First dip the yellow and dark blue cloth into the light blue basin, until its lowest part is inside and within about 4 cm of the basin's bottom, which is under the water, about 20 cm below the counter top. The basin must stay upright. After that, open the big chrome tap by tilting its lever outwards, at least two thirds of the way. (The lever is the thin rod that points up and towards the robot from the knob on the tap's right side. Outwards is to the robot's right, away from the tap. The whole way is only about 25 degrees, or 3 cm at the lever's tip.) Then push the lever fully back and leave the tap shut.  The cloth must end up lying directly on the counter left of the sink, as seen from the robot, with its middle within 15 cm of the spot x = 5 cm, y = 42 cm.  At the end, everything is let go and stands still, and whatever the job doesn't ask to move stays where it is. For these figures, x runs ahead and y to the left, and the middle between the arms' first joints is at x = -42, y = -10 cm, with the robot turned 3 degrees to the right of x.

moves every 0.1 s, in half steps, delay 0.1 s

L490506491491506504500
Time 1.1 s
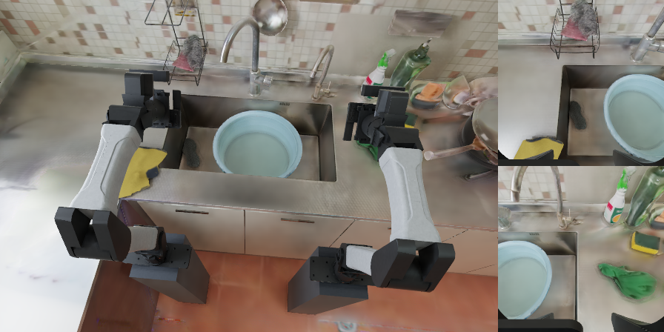C561 R582674378509565575599497490073 L441676390508567574600499490074

L479512485482510508500
L462524470467520514500
L449544456452528520500
L443562439436536524500
L442570427428542525500
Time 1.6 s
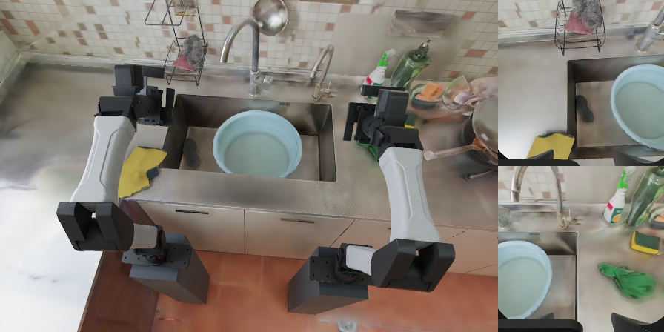C561 R582674378509565575599497490073 L433676388507577564598505483074

L440568419424544525500
L441564414424546525500
L431570407423546523500
L420574401423546523500
L414582401430538518500
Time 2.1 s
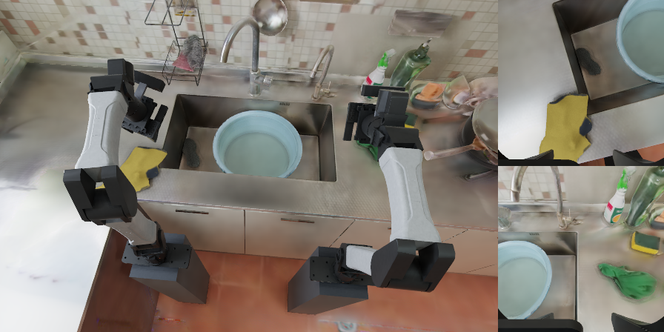C561 R582674378509565575599497490073 L422686380506595531591507460074

L412584408440532516500
L431578422454524510500
L448570437466518506500
L469546461477514503500
L483530479486510502500
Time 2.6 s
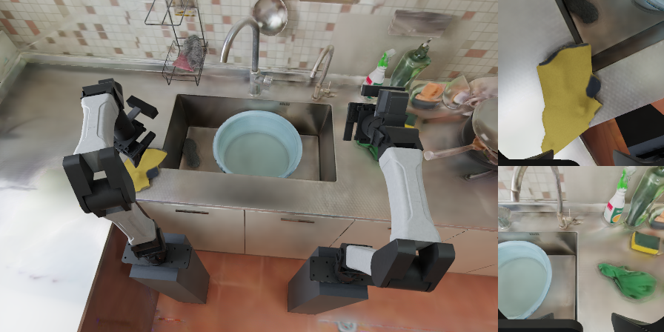C561 R582674378509565575599497490073 L408699366501600503584500446074

L491520489490508502500
L495518489491504499500
L497518486489502500500
L497518486489502500500
L497518488491502499500
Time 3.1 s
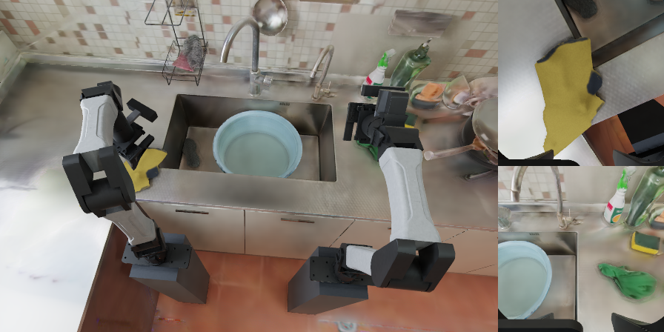C561 R582674378509565575599497490073 L407700366501600502583501444074

L498512490493500499500
L498504494
hold
hold
hold
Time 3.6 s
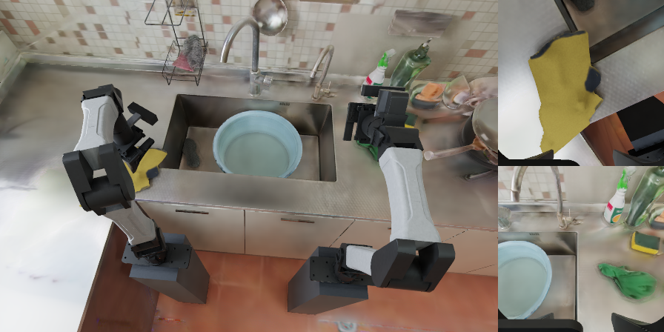C561 R582674378509565575599497490073 L406702365501600499583498444074

hold
L503520503
L506540508
L508570514500498500500
L511588521
L508590525505494502500
L506582530510496502500
L501566530512496504500
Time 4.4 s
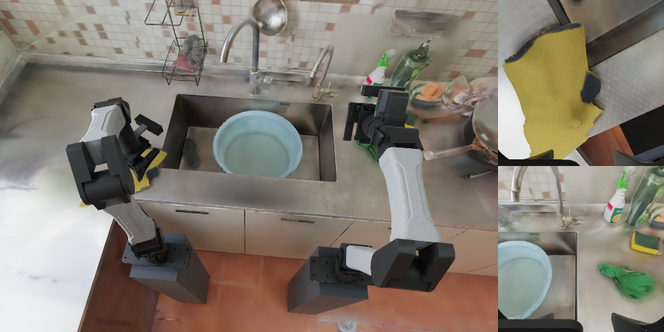C561 R582674378509565575599497490073 L408716364503600493583494444074

L501556528512496504500
L502544525510496504500
L502538521510496502500
L503524518507498501460
L502512514507498501460
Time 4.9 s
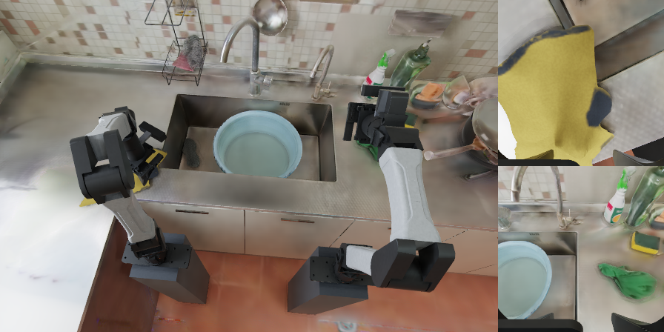C561 R582674378509565575599497490073 L407726366501600496584497445060

L503506512504498500460
L506504508504498498461
L508504508504498498468
L509504507504498498469
L509504507504498498469
